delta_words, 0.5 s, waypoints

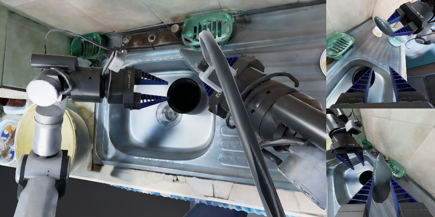R -112 484 133, -69 45 57, 63 -3 78, 43. L -241 533 105, 87 50 -2, 25 -47 -85, 51. Camera 696, -42 90 10, 91 42 0

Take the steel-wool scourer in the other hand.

R near 1 tipaway 0 close 43 L up 18 away 10 tipnear 42 ccw 22 tipright 1 open 1
